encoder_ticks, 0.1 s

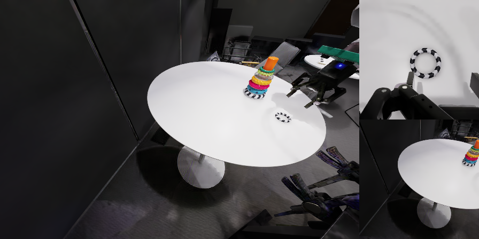R joints -12 25 -13 -127 49 130 38, 485 -120 74, 8 52 -85, 98 -19 -2, 78. Camera 348 501 364, 62 -30 -73, -43 -90 1
1915,2337,1900,607,2610,3532,2476,78

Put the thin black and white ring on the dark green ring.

1924,2315,1906,559,2629,3577,2452,78
